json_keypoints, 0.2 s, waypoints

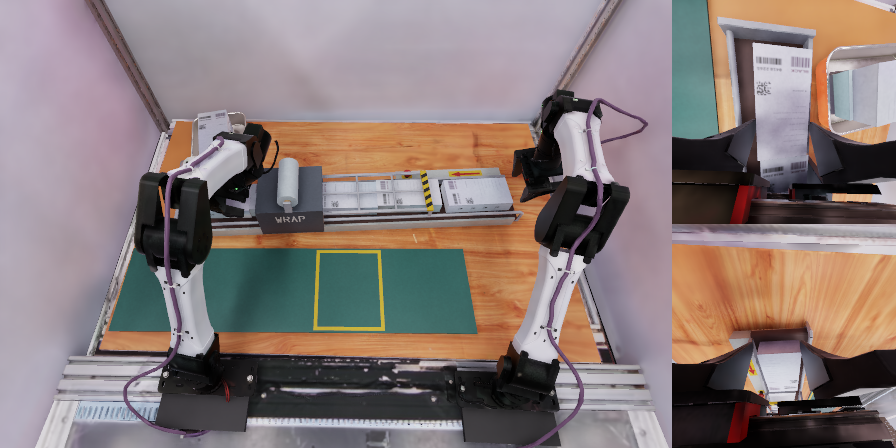R 472 -410 75, 2 -21 -98, -100 -6 -1, 75. L 418 329 67, 13 65 -75, 98 5 22, 85. Camera -111 20 855, 50 4 -86, 5 -100 -2
{"right": {"points": [469.4, -384.0, 192.7, 519.9, -406.8, 76.1, 424.8, -412.5, 74.9]}, "left": {"points": [401.7, 251.1, 156.2, 468.9, 331.9, 77.9, 366.2, 326.6, 55.2]}}

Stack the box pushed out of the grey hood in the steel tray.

{"right": {"points": [471.9, -391.5, 175.4, 499.2, -406.9, 56.2, 443.1, -410.9, 57.1]}, "left": {"points": [402.6, 257.5, 158.5, 461.2, 338.6, 73.7, 356.2, 333.1, 61.9]}}
